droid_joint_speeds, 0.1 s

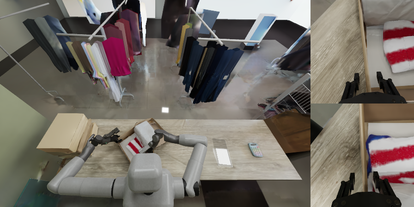R joints 87 30 -102 -106 32 25 59, 257 32 91, -30 36 -88, 77 64 0, 40. L joints -73 88 90 -104 -58 26 -36, 417 310 89, 41 -50 -77, -77 -64 1, 38. Camera -49 -28 1214, 63 -1 -78, 0 -100 1

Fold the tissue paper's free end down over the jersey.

[0.14, 0.50, 0.28, -0.08, 0.39, -0.03, 0.19, 0.44, -0.39, -0.09, -0.38, -0.07, -0.06, 0.70, -0.29, 0.34]
